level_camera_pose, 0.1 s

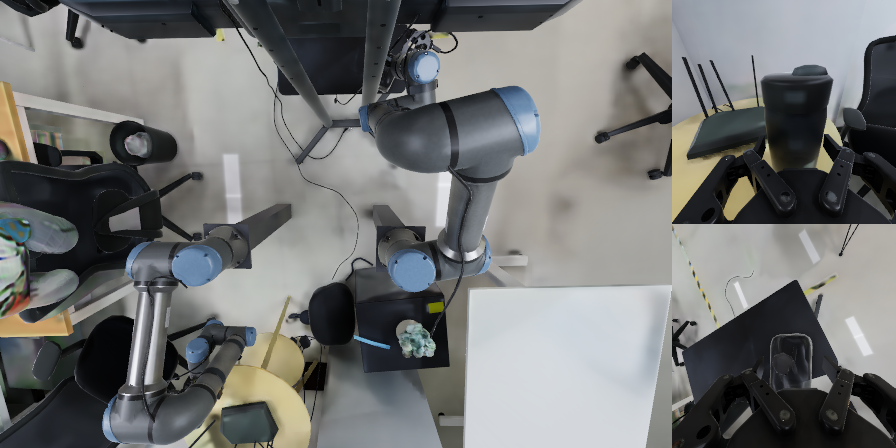R 116 1131 342, -18 94 31, 87 30 -39, 88. L -613 1023 -947, -13 24 -96, -99 0 13, 88. Camera 1840, -7 98 -19, 100 7 0
R529783336482594531587530461088 L347756013487524404401500513088

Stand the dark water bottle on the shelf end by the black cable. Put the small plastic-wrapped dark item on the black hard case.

R528789338483594530587529460088 L346757011488525404401500513084
